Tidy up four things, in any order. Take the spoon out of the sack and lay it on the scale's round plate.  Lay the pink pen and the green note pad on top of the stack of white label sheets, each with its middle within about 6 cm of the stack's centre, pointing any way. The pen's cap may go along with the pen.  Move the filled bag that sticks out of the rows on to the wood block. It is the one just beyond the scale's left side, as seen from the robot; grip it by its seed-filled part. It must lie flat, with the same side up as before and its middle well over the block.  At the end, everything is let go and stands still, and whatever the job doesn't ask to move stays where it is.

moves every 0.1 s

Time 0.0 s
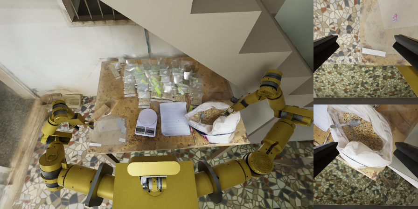C560 R612737375499596529576482563092e660692348 L371785359500600503600500507091e337739330

L510501506502500500500
L518500514504500500500
L534501523506501500500e512490515
L547501531508500500500e519487520
L549501535509501501500
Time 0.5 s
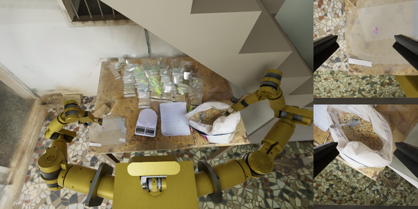C560 R612737375499596529576482563092e661692348 L387787370499599512600500506091e344737337

L555501537510502500500
L558502536509501500500
L558502535509501500500
L558501535509502500500
L557501535509502500500
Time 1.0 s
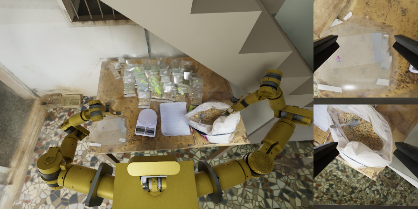C560 R612737375499596529576482563092e660692348 L416789390499596528600500504091e366736347

L557501535510501500500
L556501535509501500500
L557501535509501500500
L556500536510501500500
L555503535509501501500
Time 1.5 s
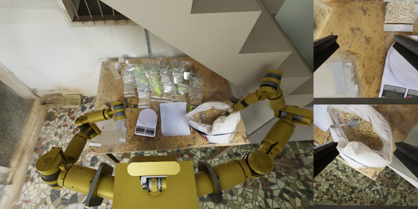C560 R611737375499596529576482563092e660692348 L445791409499590544600500503091e388733351

L553505535508501501500
L547511535507501500500
L540518534506501500500
L530524532503500500500
L524528530502500500500
